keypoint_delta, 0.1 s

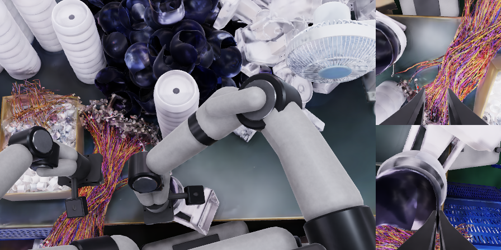R -66 996 163, 6 100 1, 12 0 -99, 3. L -225 957 221, 22 97 -6, -97 22 -7, 25. Camera 1147, 0 93 36, 100 0 0

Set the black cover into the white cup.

R500501499496499528502501479 L500500500496501500505499500
